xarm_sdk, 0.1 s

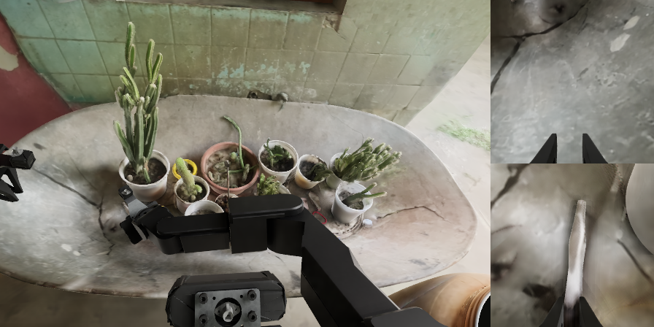R 407 231 41, 43 49 -76, 69 -72 -8, 10. L 368 416 251, 0 -18 -98, -100 -2 0, 17. Camera 46 8 720, 64 -12 -76, -9 -99 8
right.set_servo_cartesian([406.7, 231.4, 41.1, -173.7, -40.4, 39.5])
right.set_gripper_position(89)
left.set_servo_cartesian([367.8, 415.9, 251.0, -179.9, -10.5, -88.7])
left.set_gripper_position(145)

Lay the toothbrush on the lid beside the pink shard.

right.set_servo_cartesian([399.7, 227.2, 78.2, -174.2, -39.9, 41.1])
right.set_gripper_position(0)
left.set_servo_cartesian([368.0, 415.7, 251.1, -180.0, -10.5, -88.8])
left.set_gripper_position(155)
